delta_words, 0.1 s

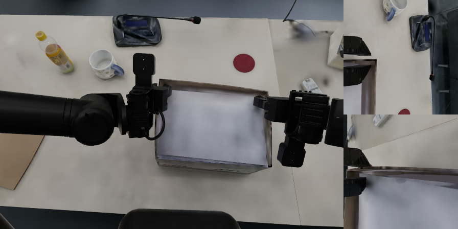R 261 648 273, 3 85 52, -100 -1 8, 20. L -58 643 316, 6 81 58, 100 -1 -9, 20. Camera 848, -3 94 34, 100 3 0

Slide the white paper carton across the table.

R right 6 up 8 away 17 tipaway 2 cw 1 close 1 L left 3 up 3 away 13 tipaway 1 ccw 1 close 1
